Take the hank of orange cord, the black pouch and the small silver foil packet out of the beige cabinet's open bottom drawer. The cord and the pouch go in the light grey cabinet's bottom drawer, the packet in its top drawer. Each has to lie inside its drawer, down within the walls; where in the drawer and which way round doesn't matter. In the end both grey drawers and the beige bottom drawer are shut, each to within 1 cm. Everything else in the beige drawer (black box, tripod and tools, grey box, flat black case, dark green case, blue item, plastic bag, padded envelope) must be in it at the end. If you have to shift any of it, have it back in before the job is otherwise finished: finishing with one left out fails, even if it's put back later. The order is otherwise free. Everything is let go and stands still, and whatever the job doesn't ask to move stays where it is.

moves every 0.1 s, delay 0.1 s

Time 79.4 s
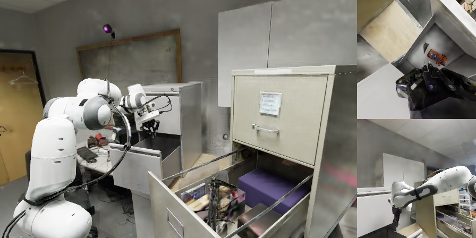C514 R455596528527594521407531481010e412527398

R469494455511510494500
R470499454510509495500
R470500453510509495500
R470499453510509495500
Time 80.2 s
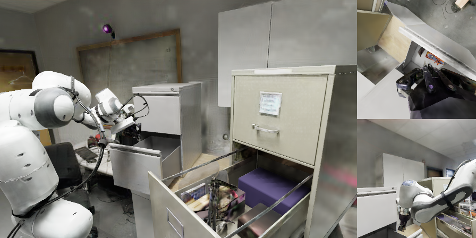C514 R435594506543584532411544505010e397519369

R473506460512510495500
R476515463513511495500
R481521469512510495500
R490530480511509496500
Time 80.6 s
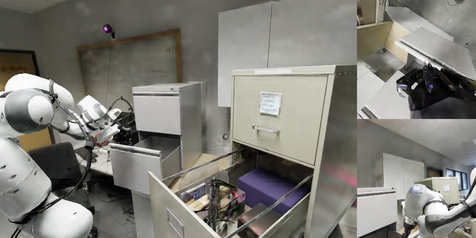C514 R425598496552577536415549518010e391520359

R500535491510508496500
R505539499510508496500
R507542506509508497500
R506544513509507498500
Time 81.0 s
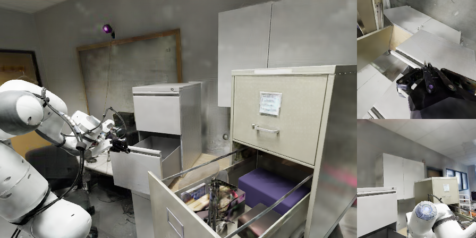C514 R425612492561569539421553530010e388520360

R505540517508507499500
R506527523505505501500
R507514528503503503500
R507502531502502503500
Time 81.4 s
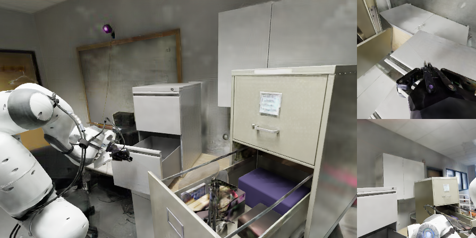C514 R427621493564566540423553535010e389520366

R507496531502501502500
R506496529
R506496527
R509497530
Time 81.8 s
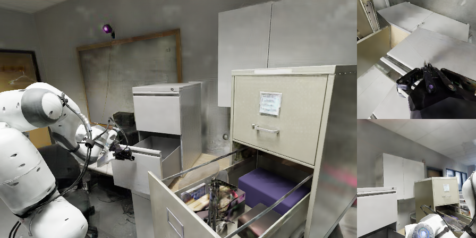C514 R428621498563566540422552535010e392519371

R511497535
R516497544
R520497553
R523497560
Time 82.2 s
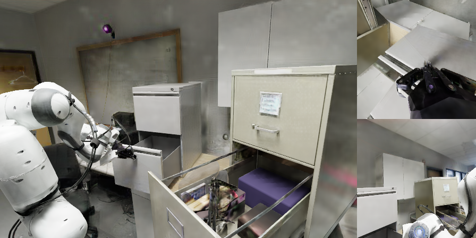C514 R431621504563566541422552535010e396520377

R525497565501502501500
R527497568501502501500
R527497569
R528497570
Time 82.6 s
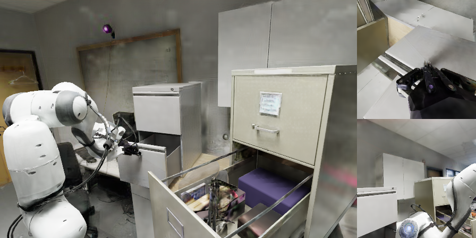C514 R436621516563566540422552536010e403522387

R528497570
R528497569
R528497569
R529497569
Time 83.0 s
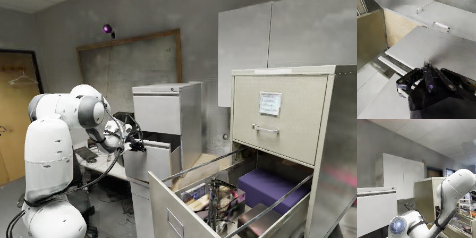C514 R443621529562567541422551536010e411526398

R528496569
R529496569
R529496569
R529497568
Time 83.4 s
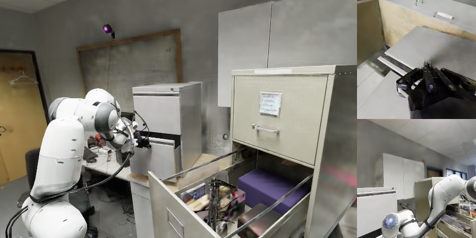C514 R449621544561568541421550536010e419534409

R528497565
R527497562
R524497555
R521498548
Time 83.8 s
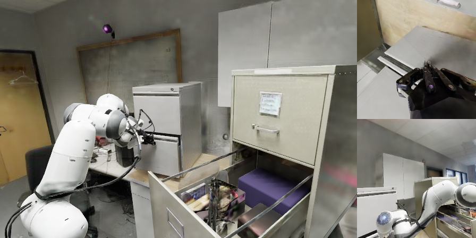C514 R455621557561568541421549536010e422541417

R518498539
R516498533
R513498528
R512498524
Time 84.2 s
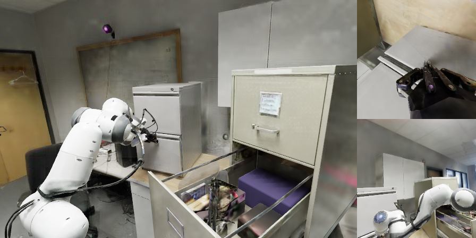C514 R457621562561568541421549536010e424546421

R511498522
R510498520
R510498519
R510499519
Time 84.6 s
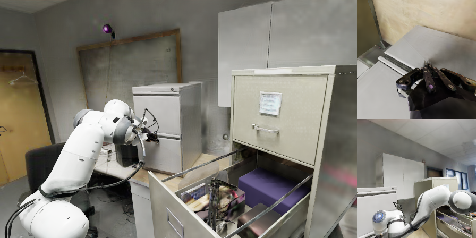C514 R458621564561567541421549536010e424548423

R510499519
R511499519
R510499518
R510499517
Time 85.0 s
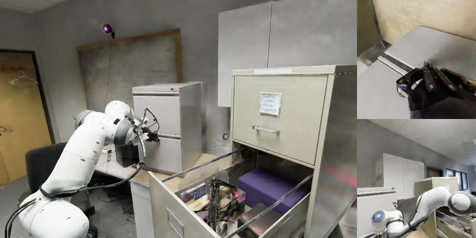C514 R459621566562567541421550536010e424549424

R504492504
R499486493
R493475485499499497500
R486466476498496495500
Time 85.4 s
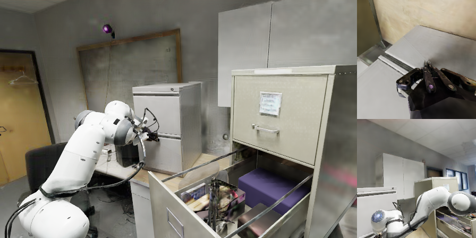C514 R458619566562567542422550536010e423547422

R479458479496490491512
R476453483495485488512
R476451490494482485519
R478451495493480483510
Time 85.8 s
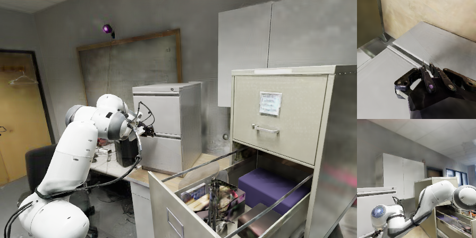C514 R449602563562561550423560523026e419539416

R479452499493480482518
R479453502493479482510
R479453504493479482518
R479452505493479482510
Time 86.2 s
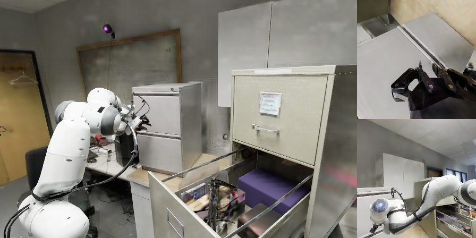C514 R441587565560553560432574502044e416534411

R479451505493479482518
R479451505494479482510
R479451506494479483518
R480451507494479483509
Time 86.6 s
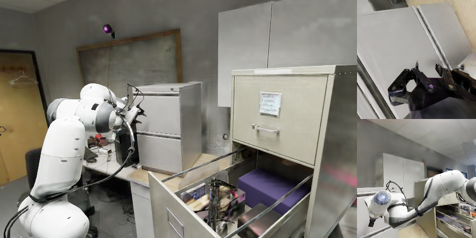C514 R432572567554547570448584484063e413531407

R481450508494479483517
R481450509494480484509
R481449510494480484518
R481448511494480485509
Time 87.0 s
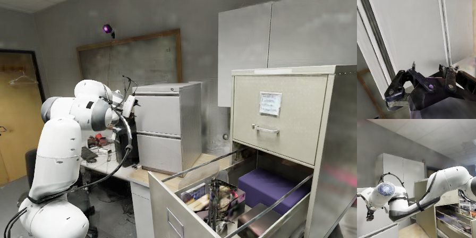C514 R425559569547542577467590471077e412530404

R487459510495484488511
R493469509496488492500
R499483508497493496500
R503491507498496499500
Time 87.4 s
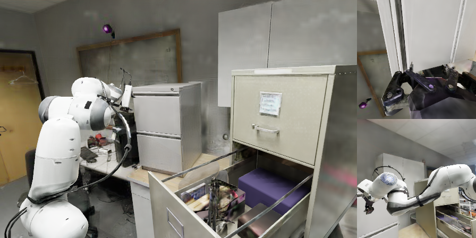C514 R420549570540541582482591463088e412529403

R505496506
R506497506
R506497506
R506498506
